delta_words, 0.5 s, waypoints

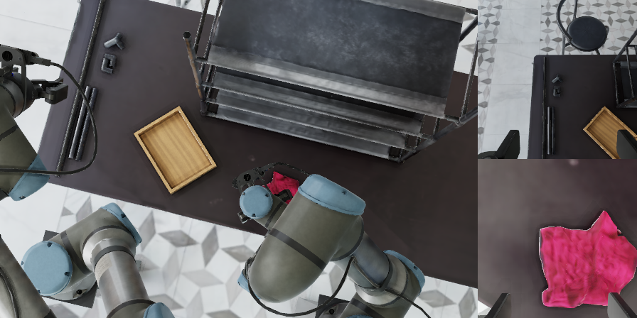R 77 1938 173, 13 99 7, 89 -15 44, 87. L -396 1377 380, 10 88 47, 97 1 -23, 88. Camera 1993, 0 99 15, 100 0 0

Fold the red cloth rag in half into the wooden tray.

R left 19 down 22 away 7 tipaway 2 tipright 5 close 61
